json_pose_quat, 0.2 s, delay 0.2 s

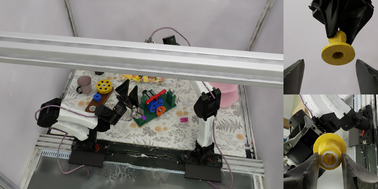R 225 54 393, -32 93 -20, 63 5 -77, 27. L 162 84 371, 66 -55 52, 19 -54 -82, 62. Camera -585 -59 1262, 62 8 -78, 13 -99 0
{"right": {"position": [0.225, 0.054, 0.393], "rotation": [0.624, -0.681, -0.369, -0.106], "gripper": 0.027}, "left": {"position": [0.162, 0.084, 0.371], "rotation": [0.249, -0.271, 0.408, -0.835], "gripper": 0.062}}

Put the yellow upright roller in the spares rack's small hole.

{"right": {"position": [0.218, 0.049, 0.409], "rotation": [0.630, -0.666, -0.378, -0.127], "gripper": 0.000}}
